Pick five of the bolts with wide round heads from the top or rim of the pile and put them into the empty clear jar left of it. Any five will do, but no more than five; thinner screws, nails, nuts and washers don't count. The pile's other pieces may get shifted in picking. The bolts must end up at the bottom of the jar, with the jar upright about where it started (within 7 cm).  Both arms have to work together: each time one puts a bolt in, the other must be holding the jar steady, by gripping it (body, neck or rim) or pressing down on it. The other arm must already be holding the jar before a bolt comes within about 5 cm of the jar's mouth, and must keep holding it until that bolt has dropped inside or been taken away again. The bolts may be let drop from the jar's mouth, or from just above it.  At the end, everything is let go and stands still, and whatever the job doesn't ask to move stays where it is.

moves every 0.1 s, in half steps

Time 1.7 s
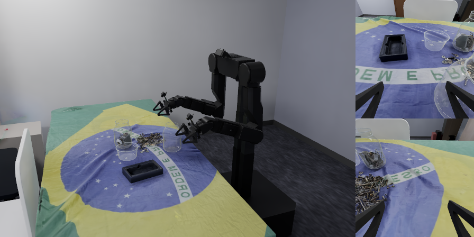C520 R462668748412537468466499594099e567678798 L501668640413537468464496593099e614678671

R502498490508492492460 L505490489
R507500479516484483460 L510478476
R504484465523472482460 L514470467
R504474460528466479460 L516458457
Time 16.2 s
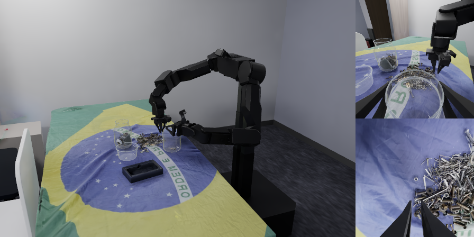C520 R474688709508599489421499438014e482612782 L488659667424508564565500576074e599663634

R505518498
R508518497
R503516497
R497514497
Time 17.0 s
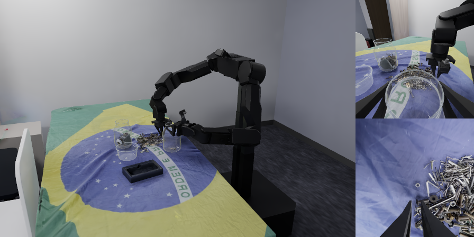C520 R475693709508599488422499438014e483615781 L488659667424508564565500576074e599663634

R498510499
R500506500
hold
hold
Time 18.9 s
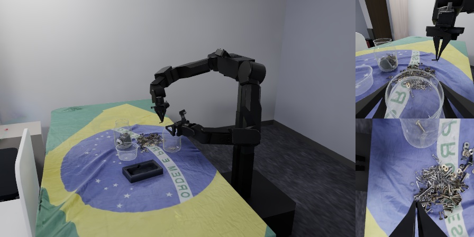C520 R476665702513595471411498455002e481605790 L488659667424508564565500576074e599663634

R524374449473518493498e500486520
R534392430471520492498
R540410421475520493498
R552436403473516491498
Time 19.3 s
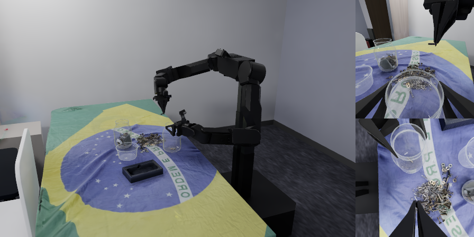C520 R480648689511588453404498473002e481606789 L488659667424508564565500576074e599663634

R568458387471512492498
R566500391477512492498
R564536401482510490498
R545540430490504493498e518560442
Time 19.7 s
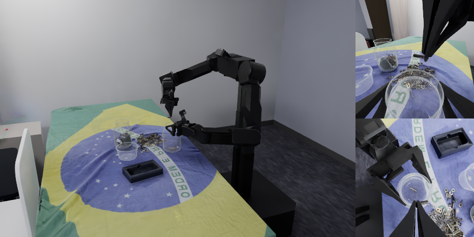C520 R490647670509580440402498483002e482612777 L488659667424508564565500576074e599663634

R528534455e515540459
R502514481
R491500496
R496494498
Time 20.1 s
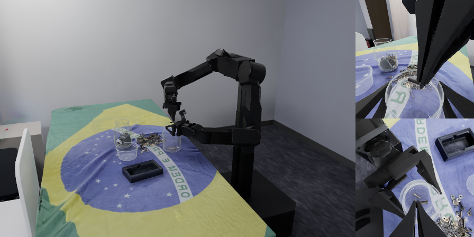C520 R493652665511579440402499482002e484618772 L488659667424508564565500576074e599663634

R498492499
R498492499
R498492499
R498492499
R498494499
R498496499
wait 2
R500498500500500500514
R500498500500500500513
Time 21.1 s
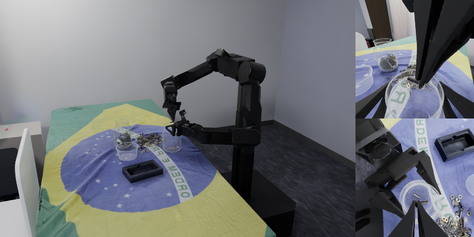C520 R493652665510579439402499482004e484618772 L488659667424508564565500576074e599663634

R500500500500500500511
hold
hold
hold
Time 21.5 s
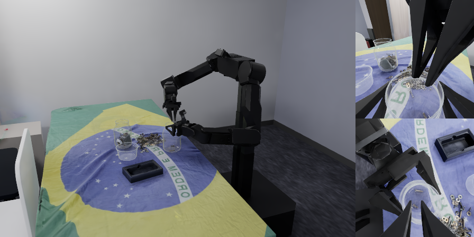C520 R493652665510579439402499482014e484618772 L488659667424508564565500576074e599663634

R480492522503506499500
R460484542505510498500
R432482573511526494500
R405484596518542494500
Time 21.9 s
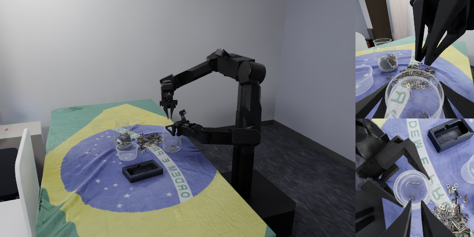C520 R485651673506582443400504495014e484617778 L488659667424508564565500576074e599663634

R402490602519546495500
R413498598520544493500
R419510594518542493500
R414518594518544493500
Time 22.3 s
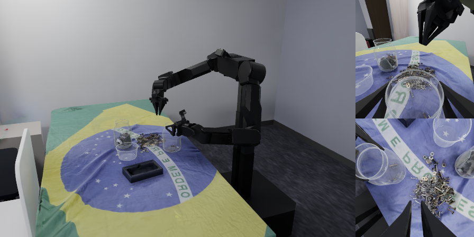C520 R468652691494589456404507527014e483614790 L488659667424508564565500576074e599663634

R412532595520546493500
R412542595521546492500
R414560596524546490500
R416574595525548491500
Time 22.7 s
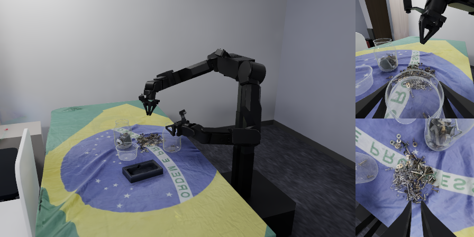C520 R453659706488595470417507555014e484613795 L488659667424508564565500576074e599663634

R428594587525550491500e500500500
R442614580526548489500e500510485
R469608558524538489500
R481592533518532493500
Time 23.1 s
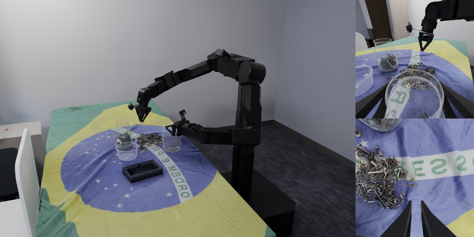C520 R441674720487598487437502578014e484614794 L488659667424508564565500576074e599663634

R503572503510512496500
R510558496504500495500
R504542506
R503538512e501502494
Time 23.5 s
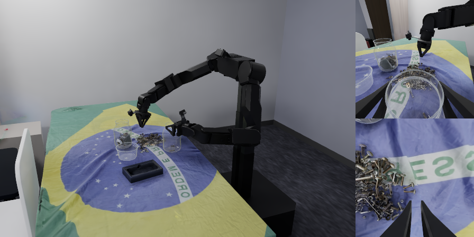C520 R441684719487599490441501581014e485618790 L488659667424508564565500576074e599663634

R507532505e499498493
R507524505
R501514503
R504510500
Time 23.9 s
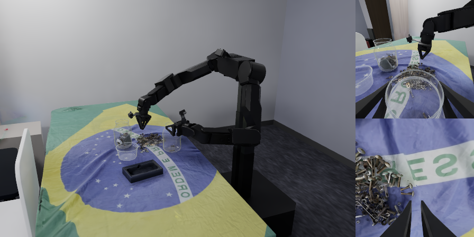C520 R442687720488599491441500581014e485618789 L488659667424508564565500576074e599663634

R505508498
R505508498
R505506498
R504506500
R504506500
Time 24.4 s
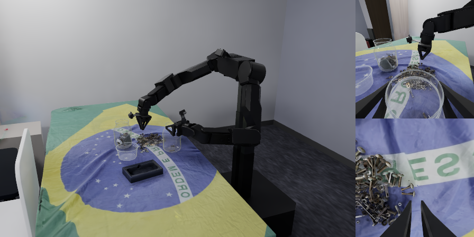C520 R442687720488599491441500581014e485618789 L488659667424508564565500576074e599663634

R502504501
hold
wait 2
R502510496
R502518494
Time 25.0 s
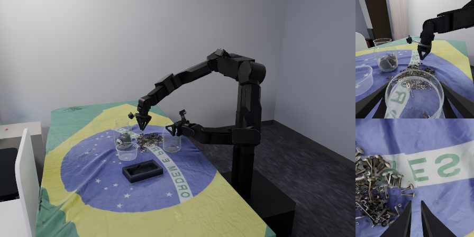C520 R442688720488599491441500581014e485618788 L488659667424508564565500576074e599663634

R504516495
R506520501
R505524504
R505526504
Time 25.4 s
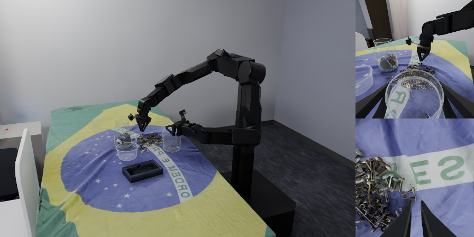C520 R442690718488599491441500581014e485619787 L488659667424508564565500576074e599663634

R505522504
R505522504
R505522504
R505520504
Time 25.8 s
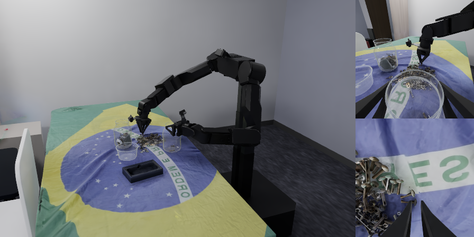C520 R442693719488599491441500581014e485620786 L488659667424508564565500576074e599663634

R506514502
R506508502
R506506502
R506506502
R506506502
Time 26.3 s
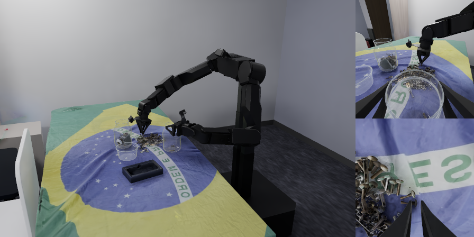C520 R442693719488599491441500581014e485621786 L488659667424508564565500576074e599663634

R504506502
R501504503
hold
hold
hold
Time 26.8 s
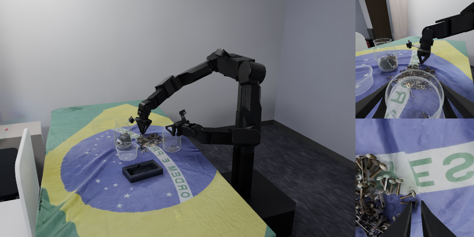C520 R442694719489599491441500581014e485621786 L488659667424508564565500576074e599663634

R500500500500500500485
R499500502500500500485
hold
hold
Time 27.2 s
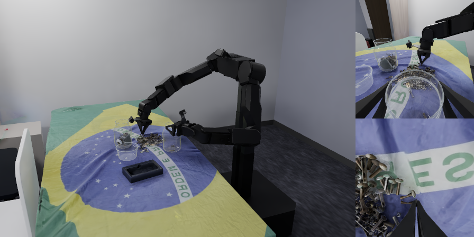C520 R442694719489599491441500581002e485621786 L488659667424508564565500576074e599663634

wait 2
R494488499
R488476497
R487446495499498502498
R490422493
R492378479488488512498
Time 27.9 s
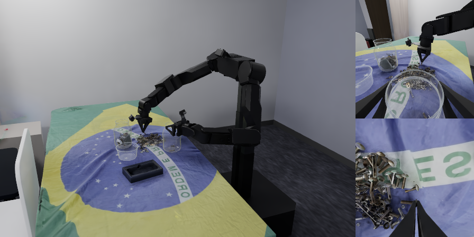C520 R444688717490599492439500579002e485618787 L488659667424508564565500576074e599663634

R496356479481480518498
R512354472477476518498
R524358460477476518498
R544370438478474517498
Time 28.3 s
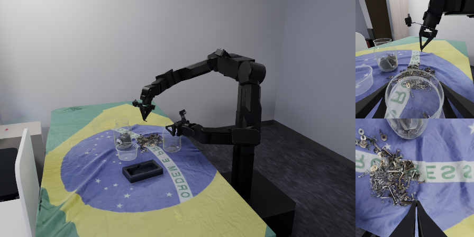C520 R447668713483596480429503571002e483611794 L488659667424508564565500576074e599663634

R554378430478474517498
R562396422478474517498
R569408414478474517498
R579428401479472519498
